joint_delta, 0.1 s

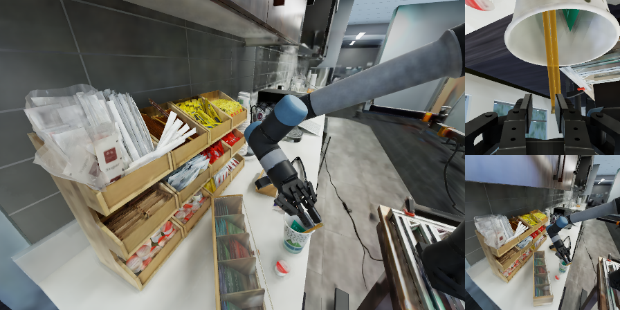R joints -187 -67 96 -63 -73 12, 392 161 159, -75 39 -53, -47 -89 0, 24. Camera 418 536 504, 42 -77 -47, -87 -49 2

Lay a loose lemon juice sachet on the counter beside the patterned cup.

R498494483523499499500
